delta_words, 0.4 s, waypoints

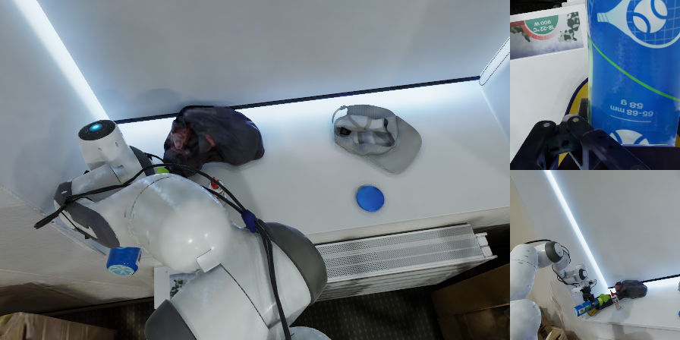R -319 917 308, -4 97 -24, -100 -3 4, 76. Camera 985, -1 89 45, 100 1 0

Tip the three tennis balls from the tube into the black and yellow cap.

R left 3 up 7 near 22 tipaway 1 ccw 4 tipleft 4 close 40
